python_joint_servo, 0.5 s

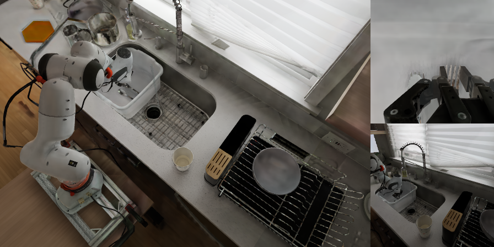R joints 25 43 7 -108 26 157 90, 528 364 -186, -4 28 -96, 99 11 -2, 23. Camera 119 -528 1042, 33 30 -89, 67 -74 0
arm.servo_j([0.444, 0.756, 0.121, -1.887, 0.454, 2.735, 1.574])
arm.gripper.move(0.023)

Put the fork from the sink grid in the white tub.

arm.servo_j([0.423, 0.783, 0.141, -1.870, 0.472, 2.762, 1.537])
arm.gripper.move(0.042)
